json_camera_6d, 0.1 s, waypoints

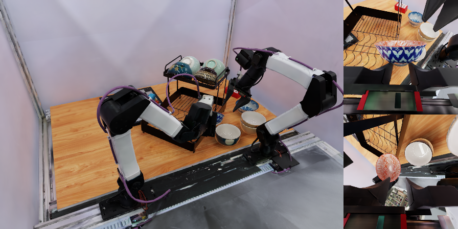R 244 -39 1040, -49 68 54, 84 53 10, 48. L 151 50 1038, 41 -23 88, 91 15 -39, 49. Camera 775, 0 -81 -58
{"right": {"position": [0.244, -0.039, 1.040], "rotation": [0.211, -0.506, 0.836, 0.844, 0.525, 0.104], "gripper": 0.048}, "left": {"position": [0.151, 0.050, 1.038], "rotation": [0.045, -0.960, -0.275, 0.909, 0.153, -0.387], "gripper": 0.049}}

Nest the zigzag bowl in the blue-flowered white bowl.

{"right": {"position": [0.242, -0.021, 1.038], "rotation": [0.238, -0.487, 0.840, 0.848, 0.526, 0.065], "gripper": 0.048}, "left": {"position": [0.166, 0.037, 1.024], "rotation": [0.006, -0.953, -0.303, 0.886, 0.145, -0.441], "gripper": 0.036}}
